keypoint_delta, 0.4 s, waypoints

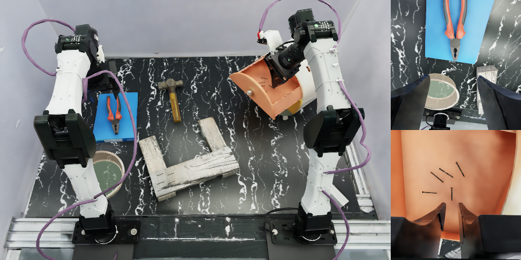R 266 727 612, -34 90 27, 69 4 72, 21. L -301 758 572, -7 96 27, 97 1 23, 72. Camera 944, 0 86 50, 100 0 0

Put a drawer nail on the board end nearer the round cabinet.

R495511499505502500512500505 L500500500504500501496500499
